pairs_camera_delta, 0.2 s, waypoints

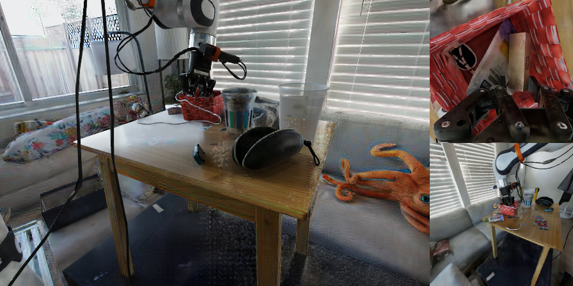R -64 -136 797, -12 98 17, -75 2 -66, 37. Camera 230, -2 -92 -38

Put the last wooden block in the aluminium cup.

position x=+0 y=+4 z=-5 rotation rx=+1.5 ry=+0.8 rz=-0.5 grip=-1
